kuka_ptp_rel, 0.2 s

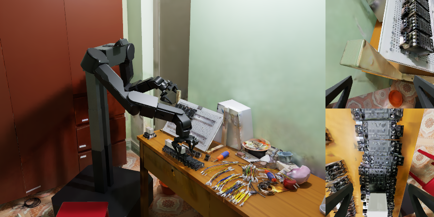R joints -57 16 68 -39 -83 -51 57, 578 -252 53, 8 -6 -100, -55 -83 0, 88. L joints -5 -19 -5 125 2 -14 -66, 373 216 205, 78 -3 -62, -35 -85 -39, 99. Camera 970 -1741 874, -31 89 -34, 94 33 0

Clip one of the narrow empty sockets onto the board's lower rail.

R: PTP_REL {A1 0.06, A2 -0.39, A3 -0.06, A4 1.05, A5 -0.09, A6 0.70, A7 -0.32}
R: GRIP(88.1)
